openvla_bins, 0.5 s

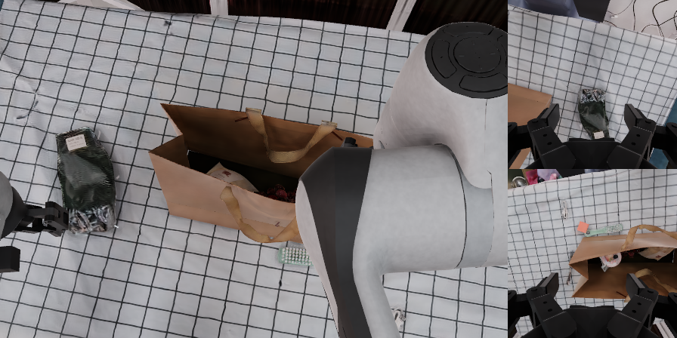R 167 23 714, 4 31 95, -96 -27 12, 80. L -313 85 794, 0 31 95, -100 6 -2, 76. Camera 1111, 0 -31 -95

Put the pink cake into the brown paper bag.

127 127 129 128 129 127 240 128 128 128 128 128 128 227
